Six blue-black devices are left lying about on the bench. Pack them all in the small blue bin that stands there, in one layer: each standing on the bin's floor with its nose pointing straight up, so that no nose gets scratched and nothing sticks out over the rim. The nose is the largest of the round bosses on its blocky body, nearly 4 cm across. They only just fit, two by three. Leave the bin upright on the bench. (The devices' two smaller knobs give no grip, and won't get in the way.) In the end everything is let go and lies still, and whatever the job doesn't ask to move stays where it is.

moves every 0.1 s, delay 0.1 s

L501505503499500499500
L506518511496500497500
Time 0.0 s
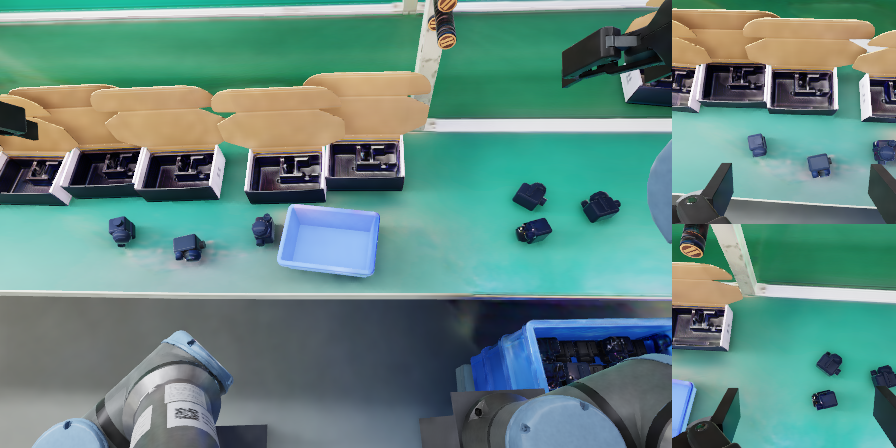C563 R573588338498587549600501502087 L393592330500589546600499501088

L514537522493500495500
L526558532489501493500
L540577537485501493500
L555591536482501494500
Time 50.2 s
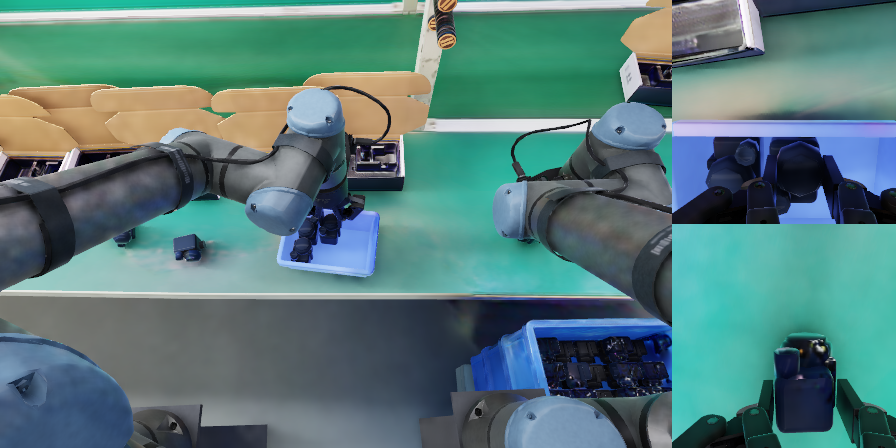C563 R594687336500600500478500597043 L488679340500600500599500484032

R500493501500500500460 L500505500
R500492501501500500460 L500504500
R500490501500500500460 L500502500
R500487501
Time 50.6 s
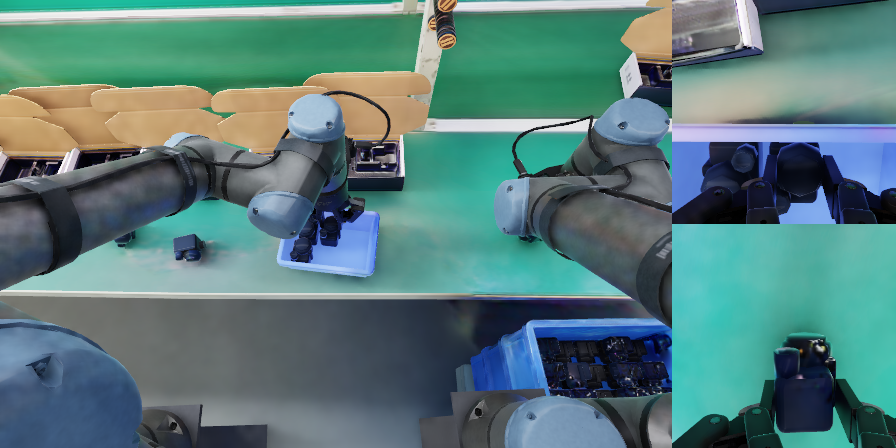C563 R594685336500600499478500597042 L488681340500600500599500484032

R500485501 L500499500500500500514
R500485500 L500499500500500500508
R499487500498495504490 L500494500500500501508
R498489500494490508490 L501489501
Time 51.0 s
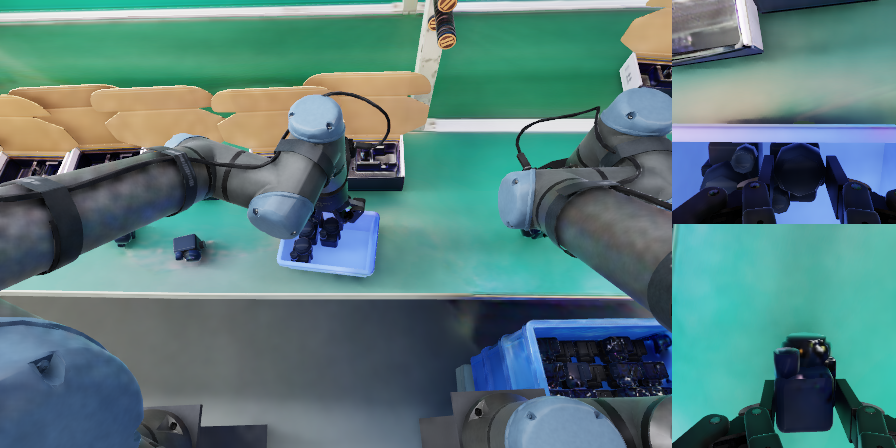C563 R593681336499600499477501597042 L488681340500600499599500484039

R494484500492486512490 L501475501503501499500
R490479499491486512490 L501465501505502498500
R479471498492486512490 L508453498511505496500
R471469497492487512490 L515450495514507495500
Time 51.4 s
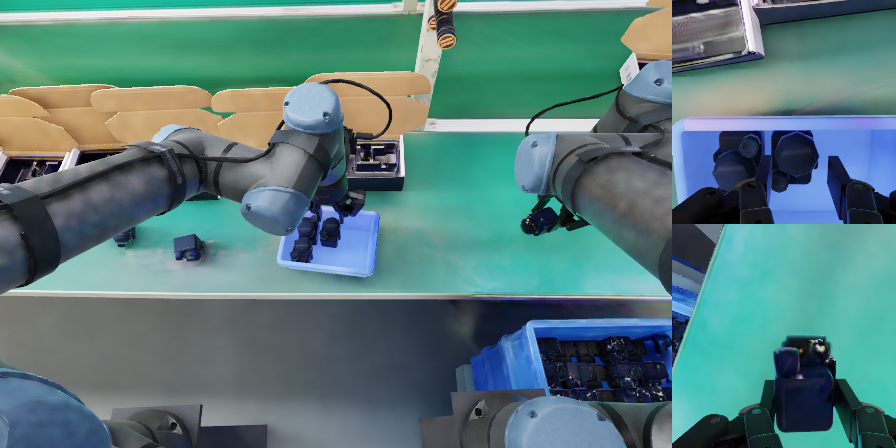C563 R591674336487598488462506592042 L488672340502600504599499483040

R462467496492487512490 L530451489517509494513
R459466496492486512490 L538455486517509494513
R457465496492486512490 L546461482517509494512
R458466495492486512490 L548463482517509494500
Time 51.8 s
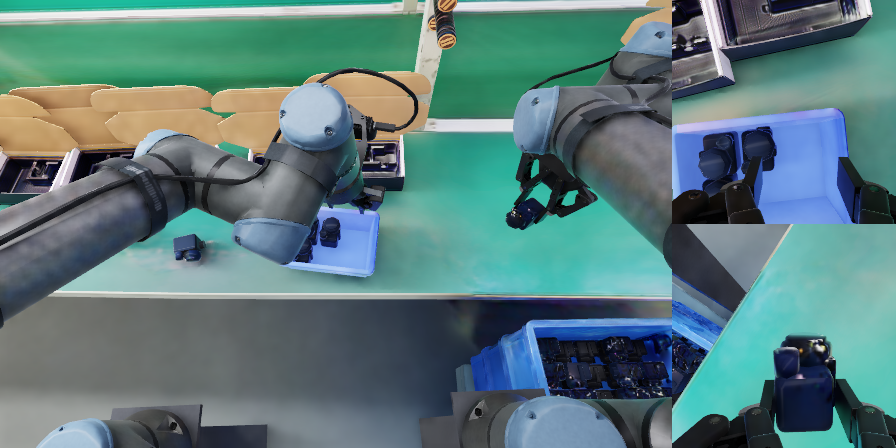C563 R578663334475593475446508583042 L499655337510597523596496472053

R458466495491487512490 L549466481517509494500
R458467495491486512490 L549466481517509494500
R458467496491486512490 L549467480517509494500
R458467496492486512490 L550466480517509494500
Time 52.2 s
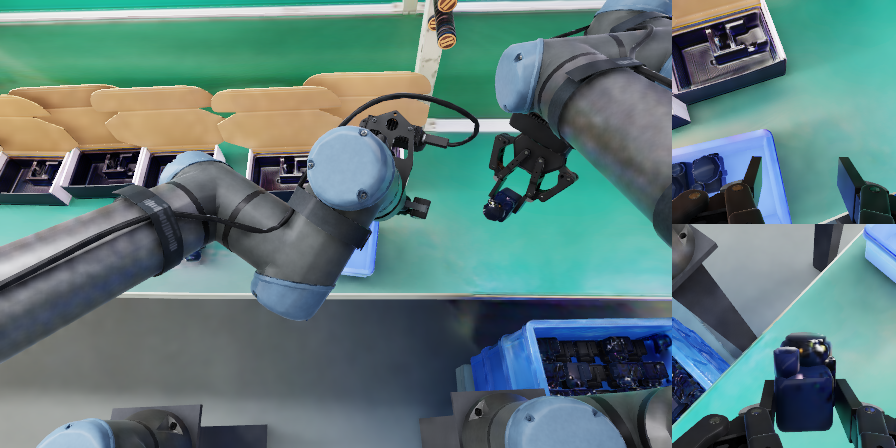C563 R563651332467585460431507572042 L516643330522589541592496460053

R460469496492486512490 L547468482517508494500
R462470495492486512490 L545470483517508494500
R470477496493488510490 L535476487514507495500
R476481497494491508490 L528481489512507496500
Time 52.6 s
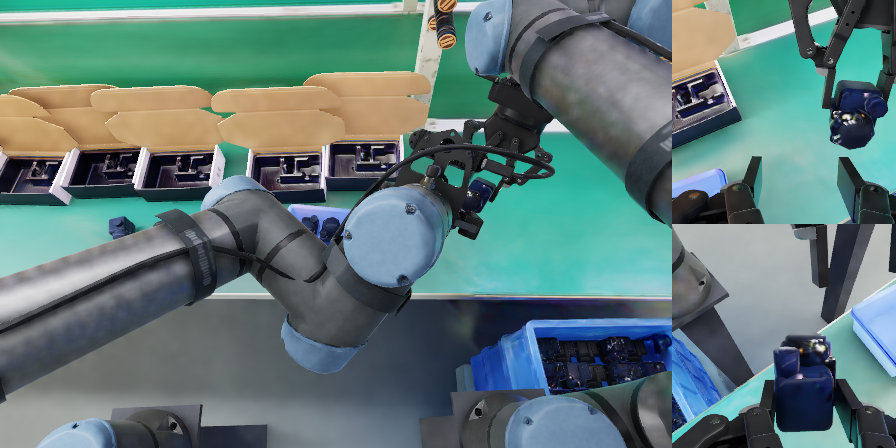C563 R549640331463575445419502558042 L533632323533576555587498451053

R488490499497495504490 L515489495506504498500
R495496500498498502490 L507496497503502499500
hold
hold
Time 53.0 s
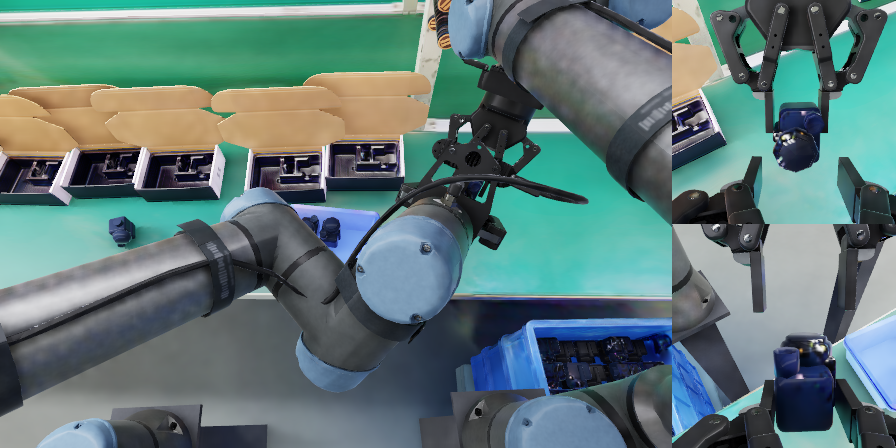C563 R544636330462571440415500553042 L538628321538571560584500446053

hold
hold
L501502503
L502504506
L503506508
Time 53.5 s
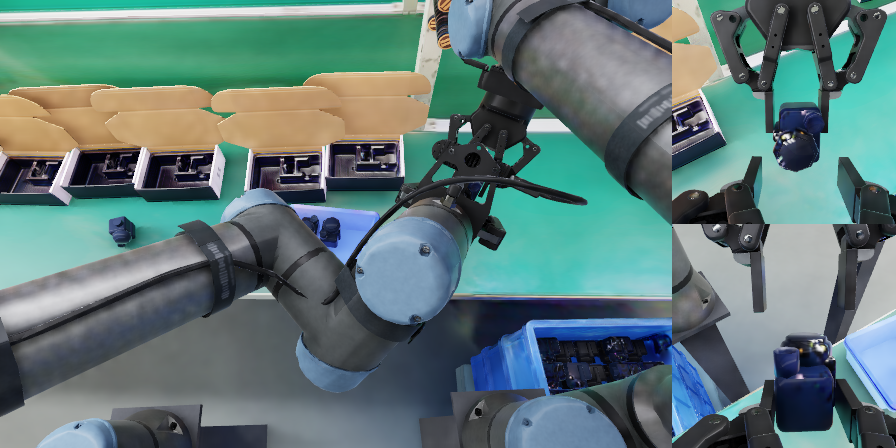C563 R544636330462570440415501553042 L538629322538571560584500446053

L503505508
L503506507
L504506507
L504506507
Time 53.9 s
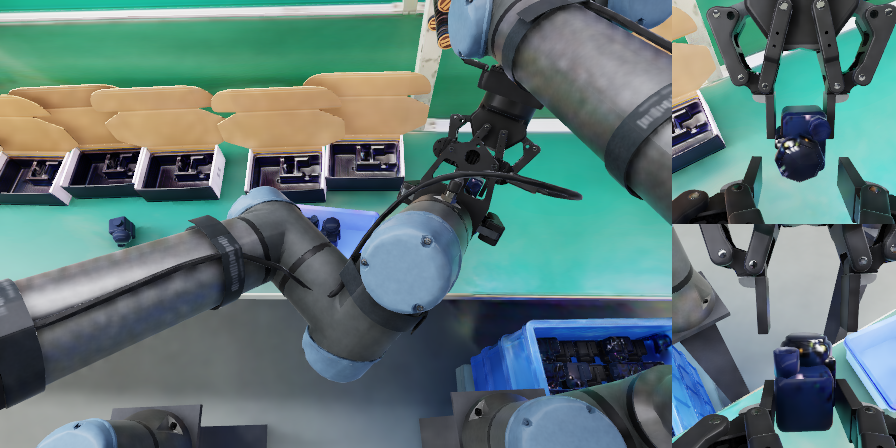C563 R544636330462570440415500553042 L539631324538571559584500446053

L504504506
L502502504
L502501503
L501500502500500499460
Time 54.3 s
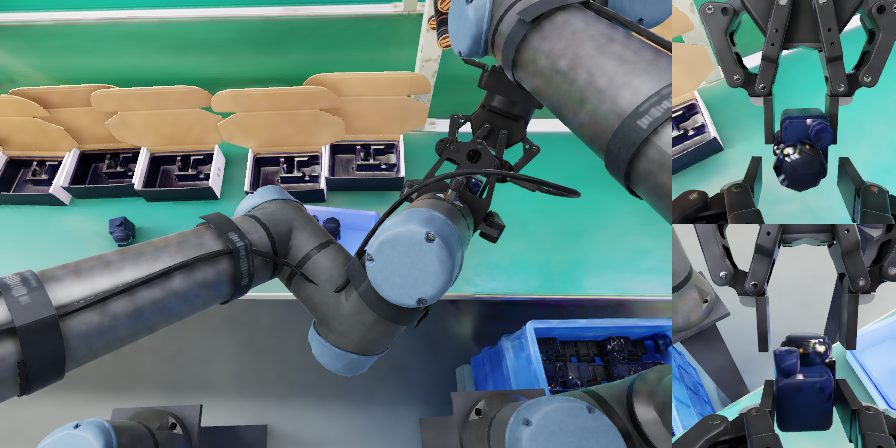C563 R544636330462570440415500553042 L540633326538571559584500446053

L500499501500500499460
L500499500500500500460
L499499500500500500466
L500499500500500500468
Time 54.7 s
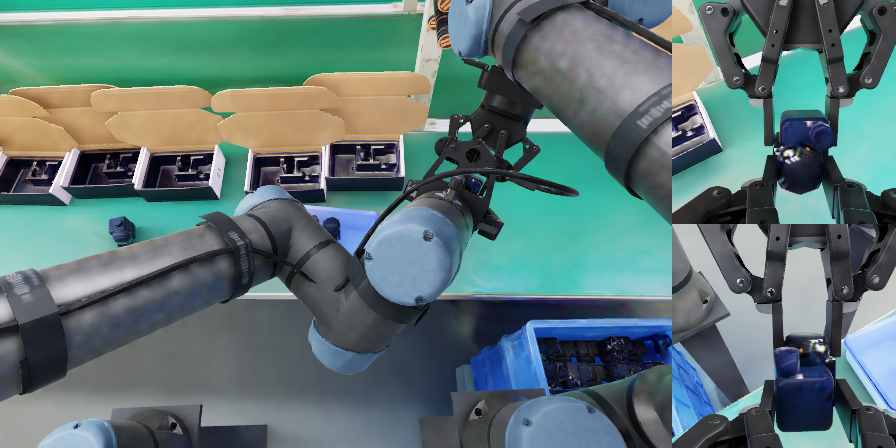C563 R544636330462570440415500553042 L541633326538571559584500446032

L500499500500500500468
R500500500500500500540 L500499500500500500468
R500499500500500500540
R501498502500500500540 L499498499
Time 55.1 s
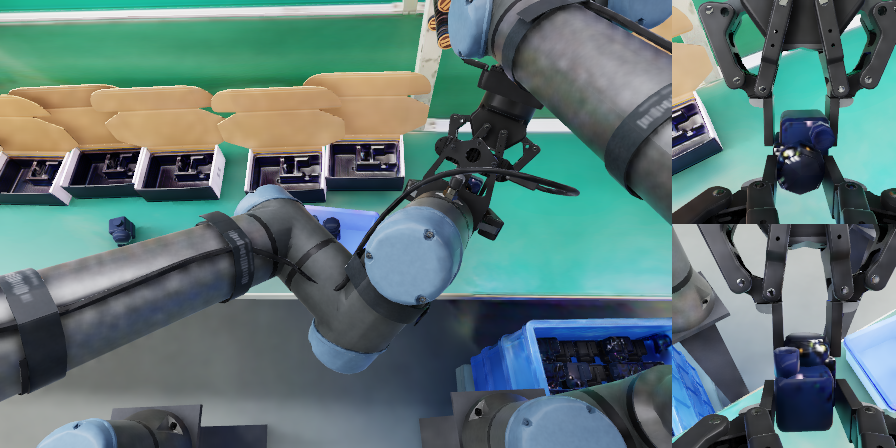C563 R544636330462570440415500553046 L540633326538571559584500446032

R502496503500500500537 L499496498
R505491508500500500524 L496492494
R507486511500500500512 L495490492
R508484512 L494488491
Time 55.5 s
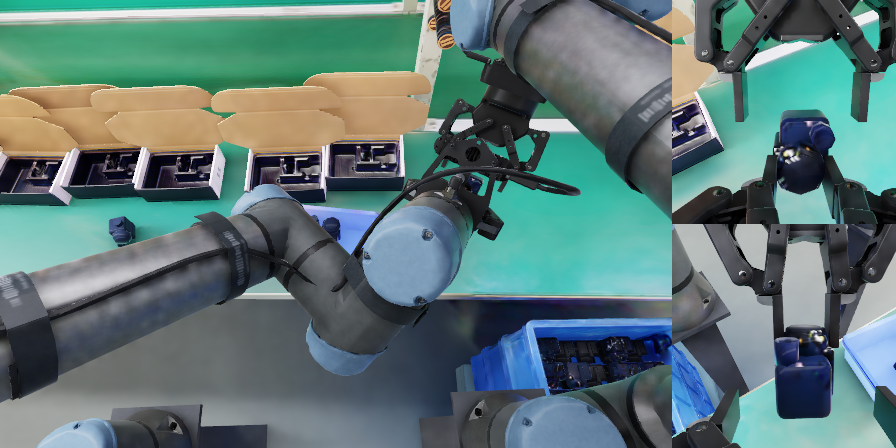C563 R545634332462570440415500553087 L540631325538571559584500446032

R507486510 L495490492
R504492506 L497494495
R502497503 L499498497
hold
